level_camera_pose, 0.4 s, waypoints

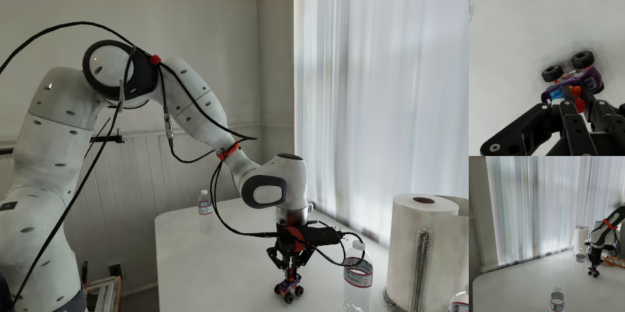R 134 460 573, 0 100 0, -99 0 -13, 15. Camera 523, -1 19 98, 100 6 0
R533615393500600500401500487015

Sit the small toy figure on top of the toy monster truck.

R533615393500600500401500488000
